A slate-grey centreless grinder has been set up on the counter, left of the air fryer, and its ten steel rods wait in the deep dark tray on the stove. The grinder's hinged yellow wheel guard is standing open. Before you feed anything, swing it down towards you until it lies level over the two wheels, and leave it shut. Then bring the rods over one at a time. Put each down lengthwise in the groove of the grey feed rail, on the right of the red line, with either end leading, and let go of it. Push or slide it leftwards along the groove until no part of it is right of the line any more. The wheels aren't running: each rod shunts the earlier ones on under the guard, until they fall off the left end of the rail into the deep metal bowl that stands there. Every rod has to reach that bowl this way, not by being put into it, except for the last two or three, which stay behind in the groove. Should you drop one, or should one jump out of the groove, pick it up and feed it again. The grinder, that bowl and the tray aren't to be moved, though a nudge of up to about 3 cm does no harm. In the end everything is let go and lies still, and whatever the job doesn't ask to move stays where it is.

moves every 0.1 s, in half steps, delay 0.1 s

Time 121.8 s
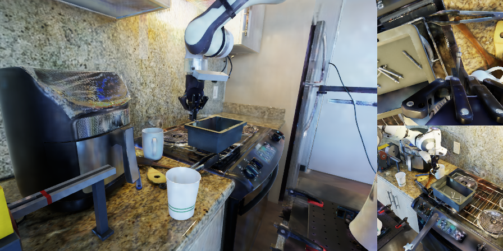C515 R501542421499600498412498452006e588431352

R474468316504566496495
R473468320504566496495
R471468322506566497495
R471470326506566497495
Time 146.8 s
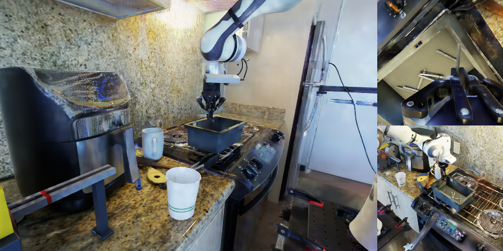C515 R520544439500600499406500466005e591431356

R438464314502396500495
R437462318504396500495
R435462322504394502495
R434464326506394503495
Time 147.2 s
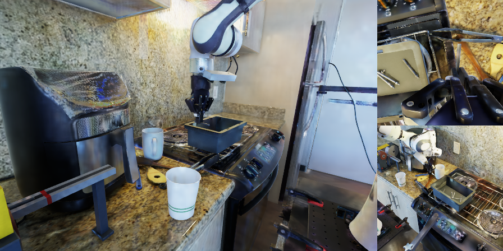C515 R506542412501600498435499424005e593428348

R436464328506394503495
R436464332506394503495
R434466334506394503495
R429468337506396501495
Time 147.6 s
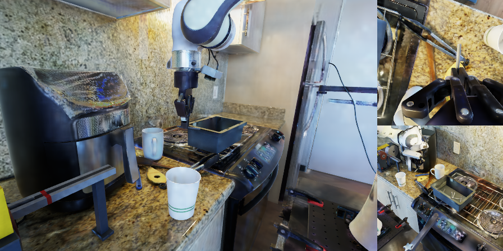C515 R493540386500600498481498402005e593427342

R427470339506398501495
R416472346504402500495
R405478353504404500495
R390488361504408498495
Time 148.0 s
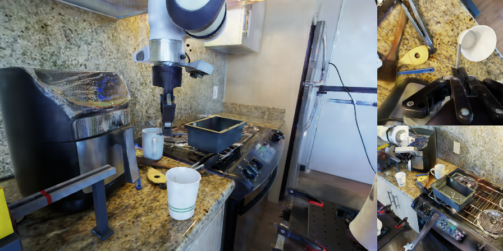C515 R481538360499600499530499405005e589427338

R380498366504412498495
R367508373502418498495
R358514378502422498495
R369516393502434498495
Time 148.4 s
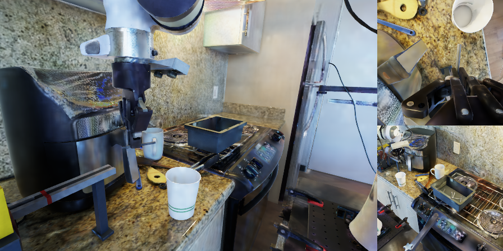C515 R464540339499600499566500425005e578432338

R379514406502444498495
R409512432502462498495
R433508450502476498495
R455504469502486498495
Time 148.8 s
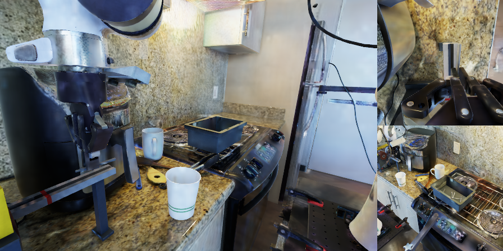C515 R450545327499600499580500440005e565440338

R470498477504490498495
R480494482504492500495
R484492482504494500495
R489486487504494500495
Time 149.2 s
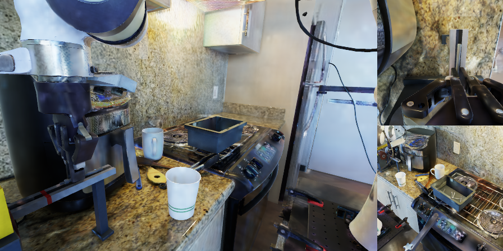C515 R447548324500600498581499442005e560444338

R493484491504496500495
R495484493504496500495
R497484494504496500495
R497484494504496500495
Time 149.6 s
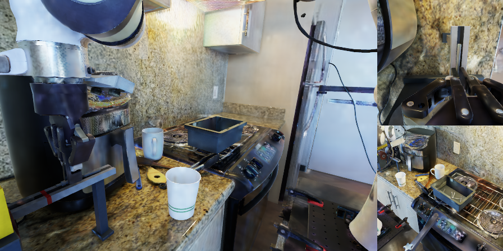C515 R446548324500600498582499442005e560445338

R499484494504496500495
R499484494
R500486496
R500490498
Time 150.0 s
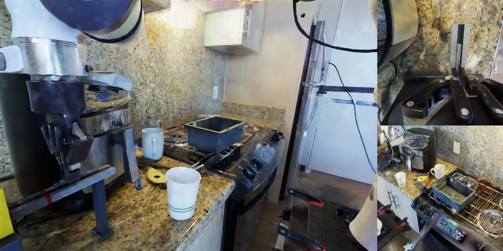C515 R446547323500600500583500444005e560445337

R502494500
R504496502
R504498502
R504498502
R504498502
R504498502
R504498502
R504498502
R504498502
R504498502
R504498502
R504500502
hold
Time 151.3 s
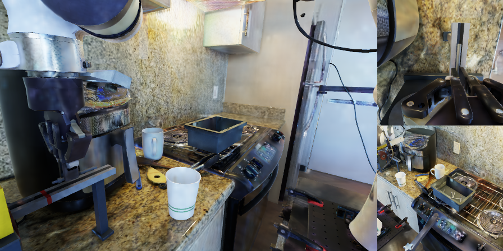C515 R446546323500600500583500444005e560445337

hold
hold
hold
hold
hold
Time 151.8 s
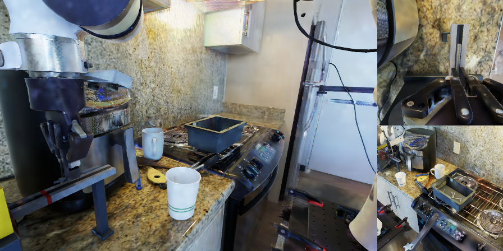C515 R446546323500600500583500444005e560444337

hold
hold
R500500498
R500500496
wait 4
R498500496
R498500496
R498500496
R498500496
hold
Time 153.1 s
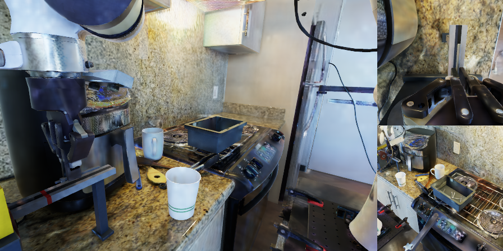C515 R447546323500600500583500444005e560444337

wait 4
R500508500
R500514500
R500514500500500500514
R498510502500500500512
